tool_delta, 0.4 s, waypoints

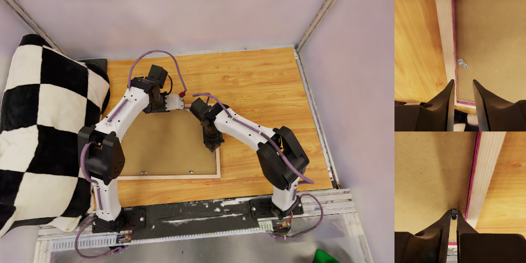R 54 820 204, 1 100 -3, 100 0 5, 7. L -205 789 372, -1 98 20, 5 20 -98, 22. Camera 844, -1 95 32, 100 1 0

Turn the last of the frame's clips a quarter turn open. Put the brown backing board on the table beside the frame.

R502500508499502500493 L500500498499500411501
